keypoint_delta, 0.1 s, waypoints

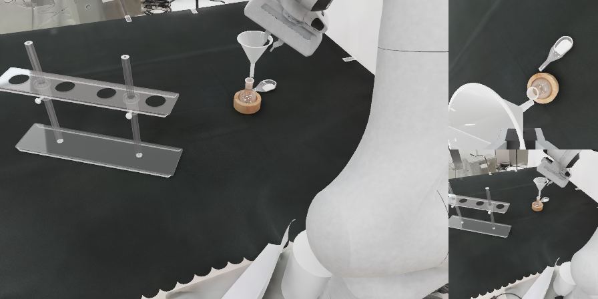R 135 506 912, -46 89 7, 86 46 -21, 3. Camera 719, 3 70 72, 100 -4 0

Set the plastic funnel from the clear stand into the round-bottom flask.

R503515511499499501491496504
